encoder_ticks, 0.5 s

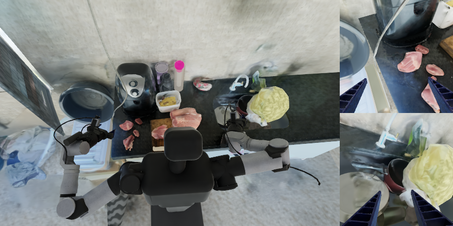R joints -24 -103 54 -136 11 71 5, 410 -478 116, 85 -42 -32, -25 -85 46, 52. L joints 45 67 58 -123 109 51 117, 343 410 182, 75 -32 -58, -39 -92 0, 103. Camera -192 38 1222, 51 -3 -86, -6 -100 -1
1780,873,2668,497,2178,2855,2107,52,2558,2812,2708,653,3290,2628,3382,103

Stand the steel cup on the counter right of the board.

1647,1028,2568,658,1718,2932,1604,50,2558,2812,2708,653,3290,2628,3382,103
